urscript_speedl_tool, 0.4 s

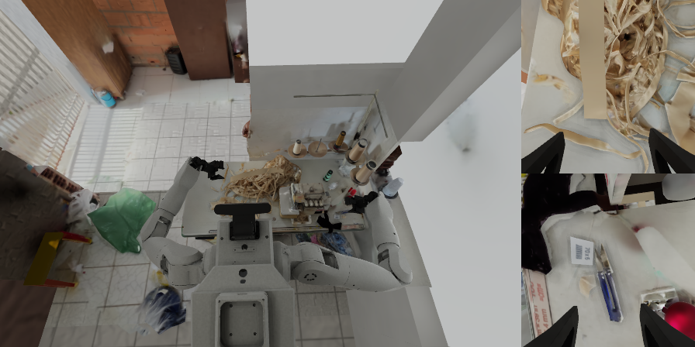R 558 1428 488, -39 92 4, 9 0 100, 49. L -241 1358 696, 66 75 7, 4 5 -100, 67. Camera 1526, 0 89 46, 100 0 0

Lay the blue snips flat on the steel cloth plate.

speedl(in_tool([-0.065, 0.010, 0.037, 0.13, -0.17, -0.17]), a=5) # right
rq_move(117) # right
speedl(in_tool([0.000, 0.000, 0.000, 0.00, 0.00, 0.00]), a=5) # left
rq_move(61) # left
